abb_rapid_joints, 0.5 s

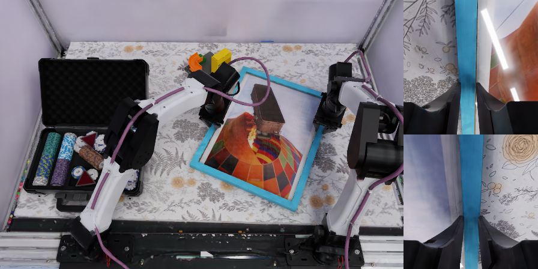R joints -8 109 73 -38 5 16, 375 -357 31, 28 -13 -95, -41 -91 0, 20. L joints -40 135 114 -50 -5 -15, 389 -15 31, 31 -14 -94, -42 -91 -1, 19. Camera -186 -5 929, 51 3 -86, 2 -100 -2
T_ROB_R: MoveAbsJ [-7.7,109.0,73.1,-37.8,5.4,16.5], vmax, fine, tool0;
T_ROB_R: g_MoveTo 19.7;
T_ROB_L: MoveAbsJ [-40.4,135.0,113.7,-50.3,-5.4,-15.1], vmax, fine, tool0;
T_ROB_L: g_MoveTo 19.3;

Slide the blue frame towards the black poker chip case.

T_ROB_R: MoveAbsJ [-8.6,102.7,67.6,-31.7,1.5,3.5], vmax, fine, tool0;
T_ROB_R: g_MoveTo 0.0;
T_ROB_L: MoveAbsJ [-49.1,120.6,93.4,-43.9,-14.2,-34.9], vmax, fine, tool0;
T_ROB_L: g_MoveTo 0.0;
